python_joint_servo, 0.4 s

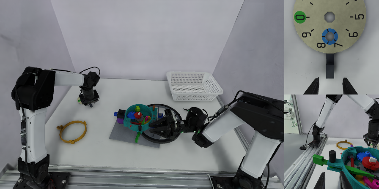R joints 45 103 27 77 -51 -1, 173 -39 168, -10 99 0, 99 10 3, 23. L joints -14 120 85 -41 -14 -47, 440 336 39, 27 20 -94, 56 -83 -1, 30. Camera -174 11 666, 75 0 -66, 2 -100 2
right.servo_j([0.791, 1.804, 0.472, 1.337, -0.882, -0.024])
right.gripper.move(0.023)
left.servo_j([-0.241, 2.092, 1.479, -0.720, -0.252, -0.815])
left.gripper.move(0.030)

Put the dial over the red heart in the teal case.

right.gripper.move(0.022)
left.servo_j([-0.234, 2.106, 1.473, -0.695, -0.253, -0.809])
